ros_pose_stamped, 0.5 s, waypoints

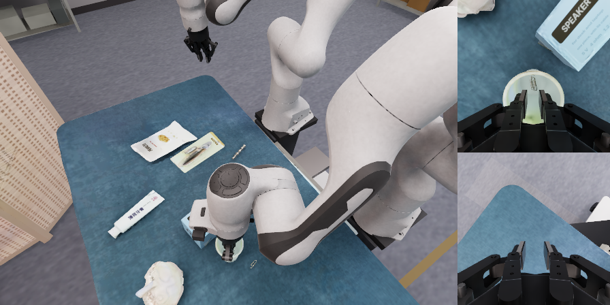R 183 -543 213, -19 -13 -97, -60 80 1, 26. L 457 106 90, 0 0 -100, -61 -79 0, 17. Camera 581 306 795, -32 -53 -79, -86 52 0
right_pose: {position: {x: 0.1829, y: -0.5433, z: 0.2134}, orientation: {x: 0.315, y: -0.942, z: 0.034, w: 0.111}}
right_gripper: {position: 0.0256}
left_pose: {position: {x: 0.4567, y: 0.1061, z: 0.0895}, orientation: {x: 0.947, y: -0.322, z: -0.002, w: 0.001}}
left_gripper: {position: 0.0170}

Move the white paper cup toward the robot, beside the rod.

right_pose: {position: {x: 0.1829, y: -0.5433, z: 0.2134}, orientation: {x: 0.315, y: -0.942, z: 0.035, w: 0.111}}
left_pose: {position: {x: 0.4571, y: 0.1058, z: 0.1195}, orientation: {x: 0.947, y: -0.322, z: -0.002, w: 0.001}}
left_gripper: {position: 0.0099}
